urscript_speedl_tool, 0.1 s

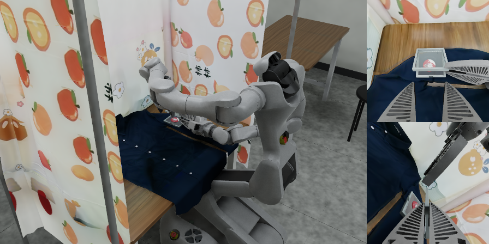R -11 1170 1757, -67 12 73, 30 -86 41, 9. L -89 1134 1747, 21 93 30, 82 0 -57, 69. Camera 1236, 0 56 83, 100 0 0

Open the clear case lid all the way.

speedl(in_tool([0.000, 0.000, 0.000, 0.00, 0.00, 0.00]), a=5) # right
rq_move(244) # right
speedl(in_tool([0.000, 0.000, 0.000, 0.00, 0.00, 0.00]), a=5) # left
rq_move(121) # left
